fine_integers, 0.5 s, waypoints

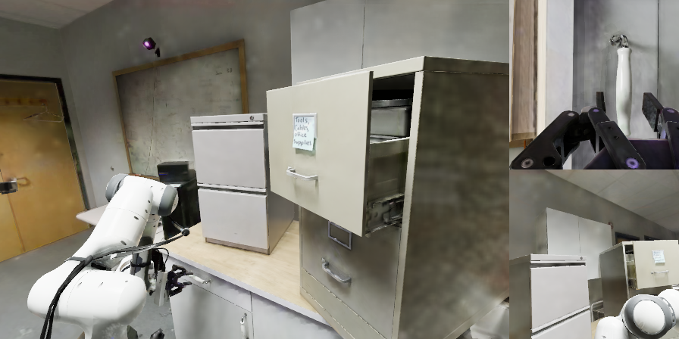R 488 275 -71, 88 -35 -32, -34 0 -94, 44. Camera -179 -588 690, 80 55 -23, 55 -83 -5
48799,27516,-7087,-13204,17082,-13365,4358

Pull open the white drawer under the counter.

51960,26460,-8869,-13579,17392,-13196,361
